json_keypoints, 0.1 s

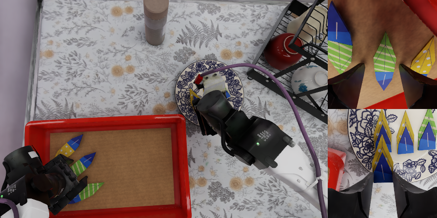R 365 57 75, 44 16 -88, 40 -92 3, 34. L 195 431 28, -9 6 -99, 72 69 -2, 58. Camera 294 213 723, 13 -5 -99, 2 -100 5
{"right": {"points": [311.4, 37.9, 180.5, 353.9, 82.1, 73.9, 375.5, 32.8, 75.6]}, "left": {"points": [205.3, 423.5, 147.2, 223.3, 458.1, 27.2, 166.7, 404.2, 28.6]}}

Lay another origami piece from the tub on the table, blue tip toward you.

{"right": {"points": [354.2, 51.4, 169.6, 398.2, 96.5, 65.8, 416.6, 63.7, 66.1]}, "left": {"points": [204.1, 423.4, 135.0, 220.2, 456.9, 14.4, 162.4, 403.9, 17.4]}}
